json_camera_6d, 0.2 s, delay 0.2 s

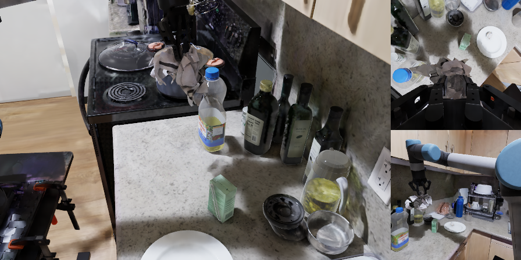R -31 -195 825, 16 93 34, -54 37 -76, 28. Camera 719, 0 -80 -60
{"arm": {"position": [-0.031, -0.195, 0.825], "rotation": [0.826, 0.058, -0.561, -0.539, 0.372, -0.755], "gripper": 0.028}}

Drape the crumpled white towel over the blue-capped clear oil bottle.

{"arm": {"position": [0.026, -0.191, 0.819], "rotation": [0.948, -0.283, -0.149, -0.002, 0.462, -0.887], "gripper": 0.000}}
